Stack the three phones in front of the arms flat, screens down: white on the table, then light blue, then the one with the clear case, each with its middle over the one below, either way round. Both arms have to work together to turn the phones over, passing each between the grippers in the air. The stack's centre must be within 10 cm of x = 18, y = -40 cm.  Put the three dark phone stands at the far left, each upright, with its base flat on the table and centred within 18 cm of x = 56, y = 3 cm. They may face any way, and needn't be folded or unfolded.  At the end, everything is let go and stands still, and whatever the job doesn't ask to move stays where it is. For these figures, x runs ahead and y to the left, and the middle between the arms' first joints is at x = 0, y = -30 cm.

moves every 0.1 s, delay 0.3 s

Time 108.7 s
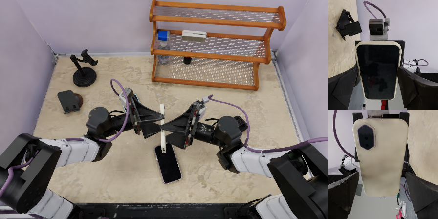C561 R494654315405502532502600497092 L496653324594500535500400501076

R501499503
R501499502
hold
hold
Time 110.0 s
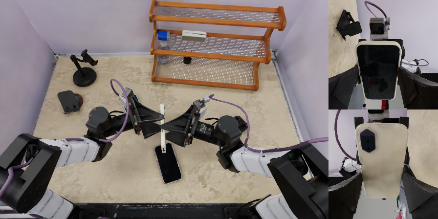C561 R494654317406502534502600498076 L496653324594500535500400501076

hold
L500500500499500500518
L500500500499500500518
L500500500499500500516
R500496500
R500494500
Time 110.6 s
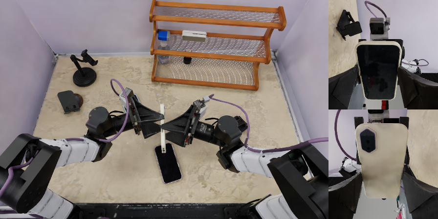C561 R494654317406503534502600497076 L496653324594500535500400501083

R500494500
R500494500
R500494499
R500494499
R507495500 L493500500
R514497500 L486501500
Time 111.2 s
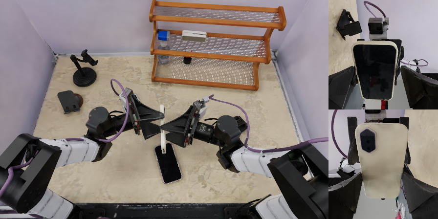C561 R494655317406504534504600497076 L496653324594500535500400502092

R528500497500499496490 L470502503499499506500
R539505493499498491490 L456505506497498512500
R542516484498495479490 L452511512495497522500
R539529476497493470490 L456519515493497529500
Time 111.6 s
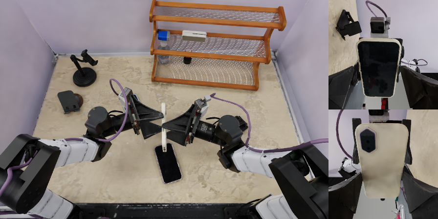C561 R496653318407502536502600500076 L494652324594500535500400502092

R532546469493491461490 L464531524489498535500
R529554467491491457490 L465542529485497539500
R530563463490492452490 L465555534481495543500
R535567458490493448490 L465564538480493547500
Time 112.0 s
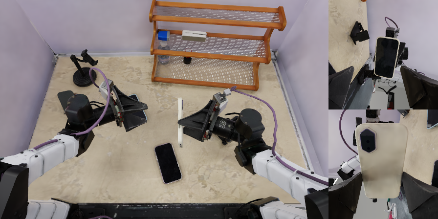C561 R510649319409511541516598508076 L480648331589514543515401500092

R537568456492494446490 L466572538479492549500
R537565455492493447490 L465572536479491550500
R535565455492493448490 L467572532481491550500
R536563459493495448490 L470572529482492550500
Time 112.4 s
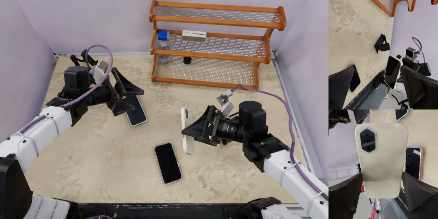C561 R516658314419544539550586509076 L472653347575546547548413510092

R536559463495496448490 L475572518483492549500
R536555468497497448490 L476572512483492548500
R535555476498498451490 L477565500484492546500
R534556481498500453490 L478558495486492545500
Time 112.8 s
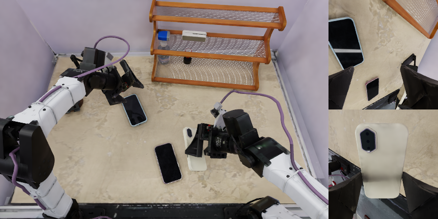C561 R523673303445576534583555512076 L466669363543578545577442527092

R531551488498502463490 L478543490488493536500
R528545491498503472490 L480530488491494528500
R524532493498504482490 L480519488493495519500
R521525492498503488490 L483511491495496513500
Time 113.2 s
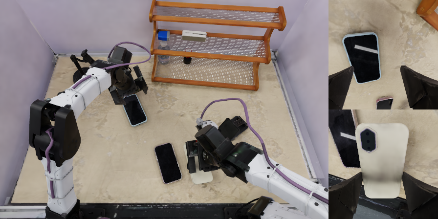C561 R526687297477592533597517519076 L464686367508593537591478536092

R518519489497502490490 L488510492495497509500
R517517488496501491490 L492510493495498507500
R517515487495501491490 L494511492495499506500
R518516486494501490490 L494513492495499506500
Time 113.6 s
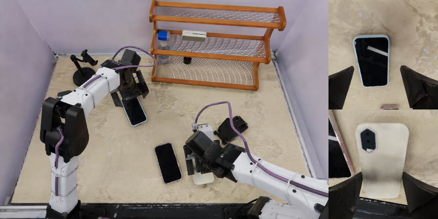C561 R529693298489593536598506517076 L461689366492594534592493540092

R519516484493501490490 L495512492495499505500
R519516484493501490490 L497508494497500503500
R518514485494501491490 L499502497
R515509487495500493490 L500498500
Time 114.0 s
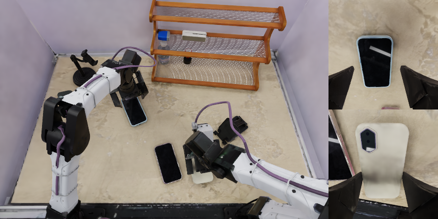C561 R528694299488592537598506517076 L460690365489594532591497541092

R510505492497500495490 L500498501
R505502496498500497490 L501498500
R502500498 L501498500
L501498500
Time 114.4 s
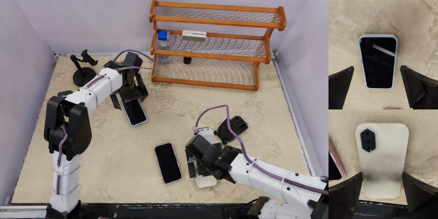C561 R532697295495594533599500516076 L459692364486595530591500541092

L501498500
R498499502 L501498500
R498498502 L501498501
R498498502 L500498501
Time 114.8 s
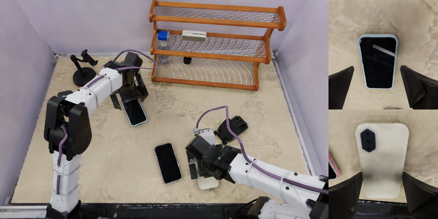C561 R533698294497595531599498516076 L459692364486595530591500541092

R498498502 L500498500
R498498502 L500498500
R498498502 L501498501
R498498502 L501496502
R498499502 L501496502
R498499502 L501496502
R498499502 L501496502
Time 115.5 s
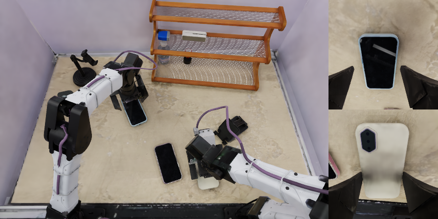C561 R534698294497595531599497516076 L459693364486595529591501541092

R498499502 L501496501
R498499502 L501496501
R498499502 L501497501
R498499502
R498499502
R498499502
R499499501
hold
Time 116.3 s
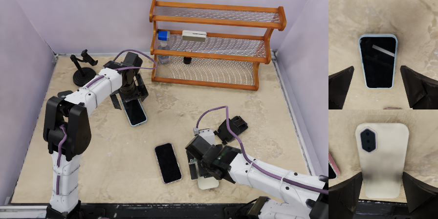C561 R533698294497595531599498516076 L459692364487594530591500541092

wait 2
R500502500 L500503500
R500505500 L500506500
R500505500 L500512499
R501505499 L500518499
R502505497499500499517 L499524497
R503505496499500499517 L499526496
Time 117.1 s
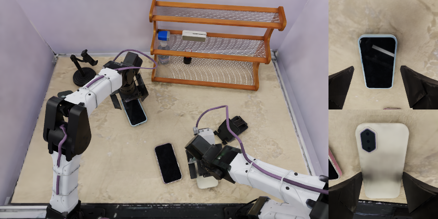C561 R533697295496594533599499516076 L459692364487594531591499541092

R503505496499500499516 L499524497
R505505496 L499523497
R506505495 L499520496
R506505494498500498500 L498519495497501501500
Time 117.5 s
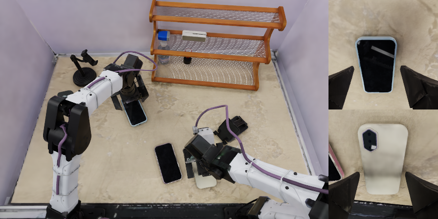C561 R532697296495594534599500516091 L459695365487594532591498541092

R505505495498500498500 L497519493496501502500
R504504496 L497518493496501502500
R503502497 L497518493496501502500
R502501498 L497518493496501502500
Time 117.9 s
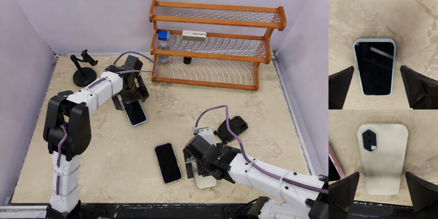C561 R532698296495594533599499516091 L460696366488593534591497541092

R501500499 L497516493496501502500
R501500499 L498514495496501501500
L499511497497500501500
L499508498
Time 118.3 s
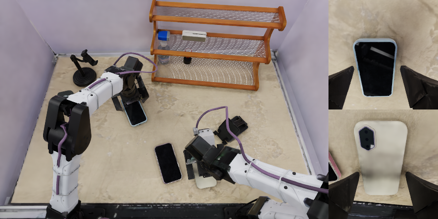C561 R533698295496594533599499516091 L459697365488594533591498541092

L500504499
L500504499
L500504499499500500460
L500503499499500500460
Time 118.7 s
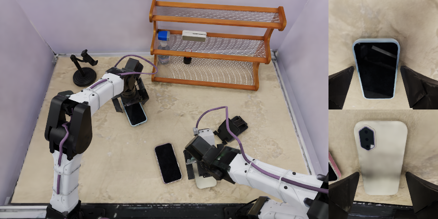C561 R533698295496594533599499516091 L459699364487594531592499540092

L499503498499500500470
L498503498499500501476
L499503498499500501476
L499503498499500501476
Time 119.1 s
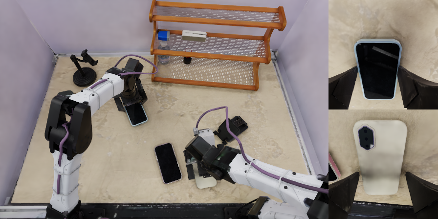C561 R533699295496595532599498516091 L459699364488594532592499540075

R500496500 L498503498
R499492500 L499503498
R499482500499500506500 L499498498
R497471502500501512500 L499492498
R491456507500502525500 L500479496500501496490
R488447509499502535500 L501466494500502492490
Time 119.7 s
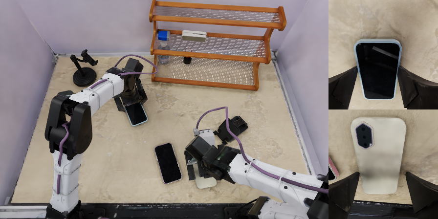C561 R534699294498595531599497516091 L459699364488594532592499540075

R483442514498500541500 L506452485503504481490
R478440517497497545500 L511438476505506470490
R470439521497494546500 L517428470509507461490
R465437525499493549500 L523420481516507456490
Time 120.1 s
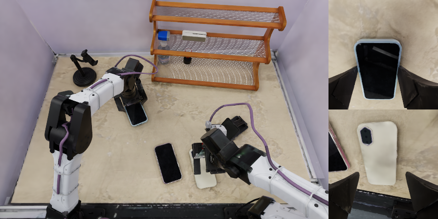C561 R535688296480592533598518507091 L460699364489595531592498539075

R460437528501493549500 L531420486520507452490
R458438531503493549500 L536424484520509450490
R453438534504495550500 L539428481519509450490
R449436537505497552500 L539428481519509450490
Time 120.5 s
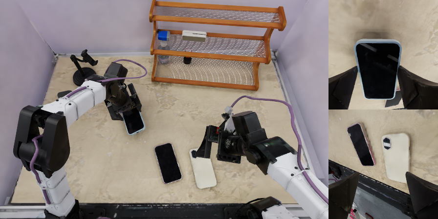C561 R533676303449580531584555498091 L461689349517594528589473536075

R448441532506499550500 L541424480520508448490
R450450523505499548500 L542420478520509446490
R455457514505499544500 L543418478521509446490
R457457510508499543500 L543417478521509446490
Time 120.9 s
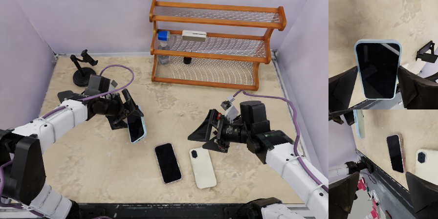C561 R522665313421553532554584494091 L467681338552578533573439529075

R466459506509499537500 L544418481522510448490
R474461502510499532500 L546418482522510450490
R482462500511498525500 L550422485522510457490
R490463500512498518500 L551431487520510462490
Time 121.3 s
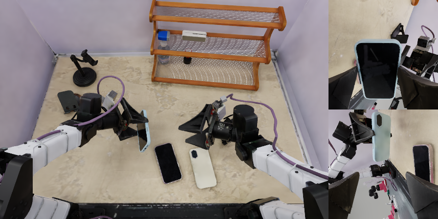C561 R511663318410528535525596488091 L476674329579548538542413524075

R495464501513499512500 L542442490516508471490
R497472499511499508500 L529446495515505479490
R497481498508498505500 L512448502514501485490
R498485497507498504500 L504453505513499488490
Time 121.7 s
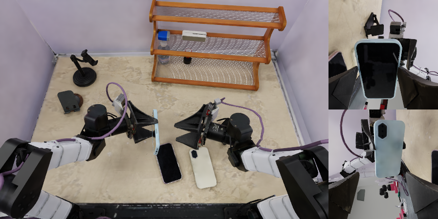C561 R506660318407510535506599488091 L490666324591520536515402514075

R498488497506498503500 L502460505511499490490
R498491497505498502500 L502463504511500491490
R498495498503499501500 L502465503510500492490
R499498499 L502466503510500492490
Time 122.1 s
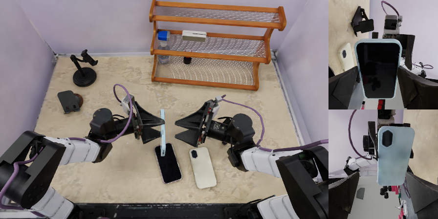C561 R505655319407504535502600493091 L495662323593510534507401511075

L501469502509500493490
L501472502509501494490
L501477501507501496490
L501484501505500497490
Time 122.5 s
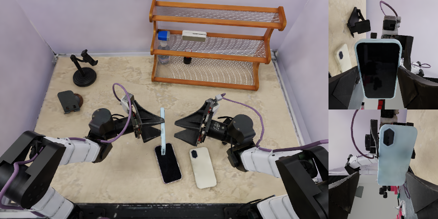C561 R505654318406501535500600497091 L495660323593507535504400509075

L500494500
hold
L500505500
L500506500
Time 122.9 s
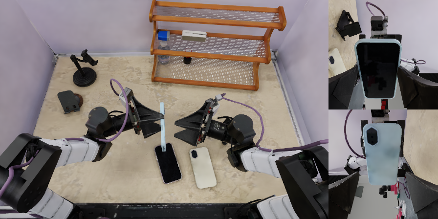C561 R505654318406501535500600497091 L495652324594499535499400501075

L500506500
L500505500
L500505500
L500505500
L500505500
L500505500
L500505500
L500505500
L500504500
L500504500
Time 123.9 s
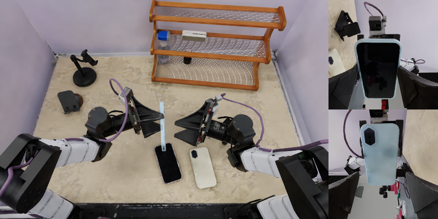C561 R505654318406501535500600496091 L495652324594499535499400501075

L500503500
L500503500
L500502500
hold
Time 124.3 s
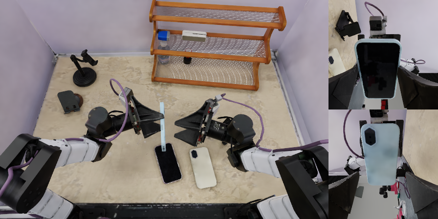C561 R505654318406502535500600496091 L495652324594500535499400501075

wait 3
R496499499501500499500
R493499499
R486499499502499499500
R480498500
R477497503
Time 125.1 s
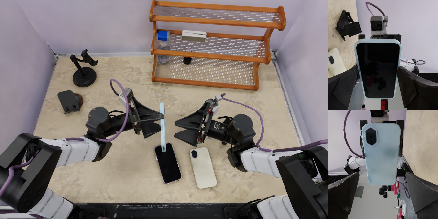C561 R505654318406502535501600496091 L495653324594500535499400502075

R476500505
R481504507499503499500
R486507508498504499500
R493507508498504499500
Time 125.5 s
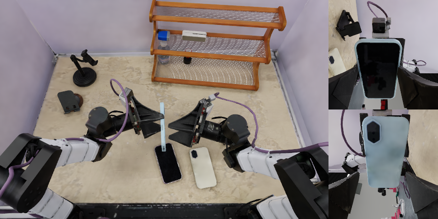C561 R499652316405501531501600500091 L495653324594500535499400502075

R496506508498503499500
R497505507
R497504506
R498505505
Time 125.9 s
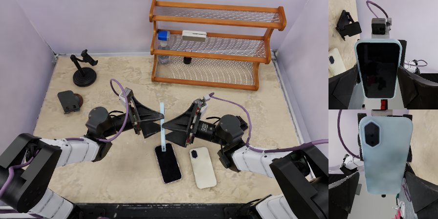C561 R495653316405501532501600499091 L495653324594500535499400502075

R498505505
R498505504
R498502503
hold
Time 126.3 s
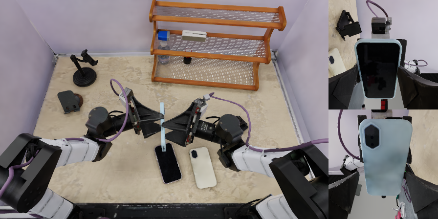C561 R495653317406502533501600499091 L495653324594500535499400502075

hold
hold
hold
hold
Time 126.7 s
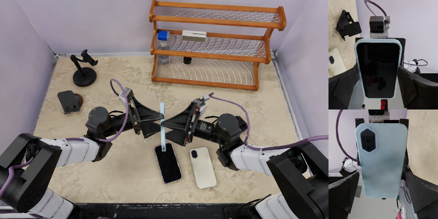C561 R495654318406502534502600498091 L495653324594500535499400502075

R500500499500500500460
R500500499500500500460
R500500499500500500470
R500500499500500500476
R500500499500500500476
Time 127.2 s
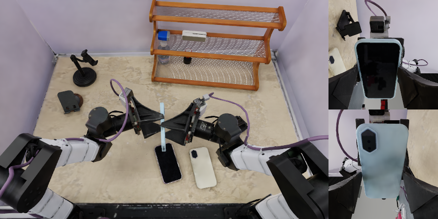C561 R495654318406502534502600498078 L495653324594500535499400502075

R500500499500500500476
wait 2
L500500500500500500518
L500500500501500501518
L500500500500500501517
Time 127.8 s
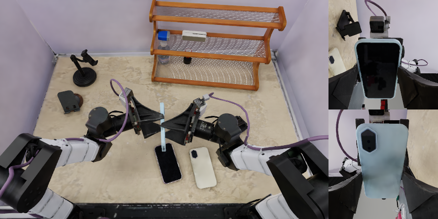C561 R495654318406502534502600498075 L495653324594500535499400502075

R501497500
R502496500
R502496500
R502496500
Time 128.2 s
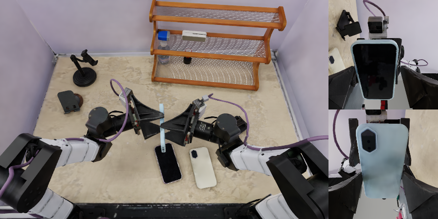C561 R494655318406504534503600496075 L495653324594500535499400502092

R502496500
R501496500
R508496500 L494498500
R514497499 L487497500
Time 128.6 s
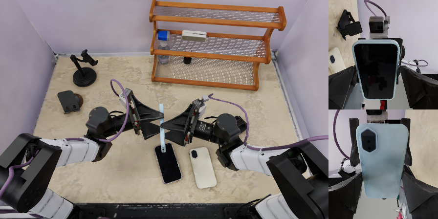C561 R494655318406504534503600496075 L495654324594501535500400503092

R528500497501499496490 L477501498500500506500
R539499495502498491490 L468506495499499512500
R540503489503496482490 L470512491497497522500
R536511482501494474490 L478521484494497530500
